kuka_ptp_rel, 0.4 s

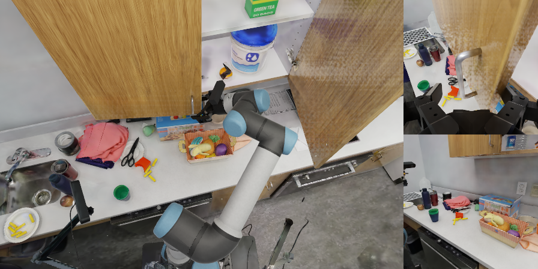R joints -225 -82 58 -51 -36 -108, 570 -106 585, 47 67 -57, 82 -57 0, 85. Camera 6 17 1431, 46 -12 -88, -25 -97 0

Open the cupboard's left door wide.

PTP_REL {A1 -6.25, A2 -9.43, A3 6.21, A4 14.38, A5 -4.83, A6 -14.45}
GRIP(84.9)
